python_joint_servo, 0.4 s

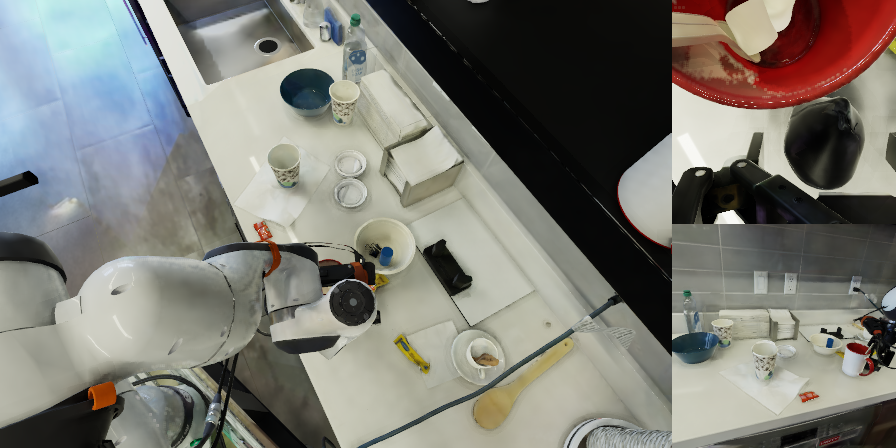R joints -4 1 -18 -155 18 159 99, 392 -148 25, 10 10 -99, 68 -73 0, 84. Camera 224 -262 927, 34 29 -89, 65 -76 0
arm.servo_j([-0.073, 0.015, -0.307, -2.708, 0.314, 2.771, 1.736])
arm.gripper.move(0.084)

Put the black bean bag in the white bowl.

arm.gripper.move(0.040)
